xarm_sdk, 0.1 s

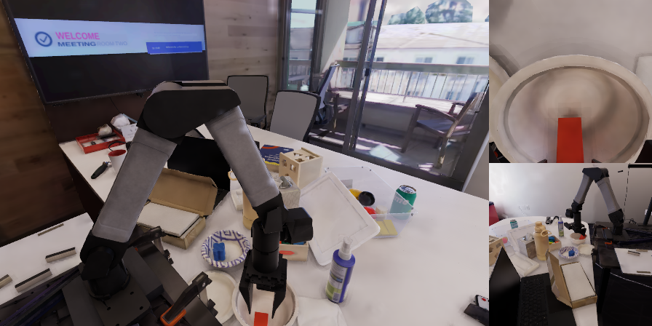R 216 -197 74, -8 -5 -100, 55 -83 0, 47. Camera -31 -405 592, 63 64 -44, 70 -71 -2
arm.set_servo_cartesian([215.8, -197.5, 73.7, -179.9, 5.2, 33.4])
arm.set_gripper_position(534)

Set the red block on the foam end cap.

arm.set_servo_cartesian([211.6, -202.0, 57.6, -180.2, 5.4, 33.1])
arm.set_gripper_position(533)
